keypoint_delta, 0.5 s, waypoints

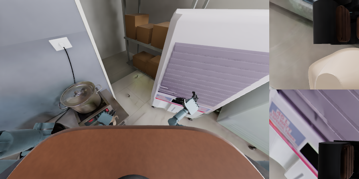R 457 620 398, -20 71 68, -97 -7 -22, 145, tips -79 -43 124, -125 -204 92, -101 -217 86, -14 -81 62, 5 -92 53. L -276 811 249, -33 93 -17, -11 14 98, 147, tips -81 47 121, -118 210 87, -93 223 82, -12 82 61, 8 92 53. Base. Camera 929, -1 77 64, 100 1 0

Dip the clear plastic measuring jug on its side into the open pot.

R500500500504500500496500499i500500500m500500500 L501510499498501505499500496t500500500i500500500m500500500r500500500l500500500 B500500500
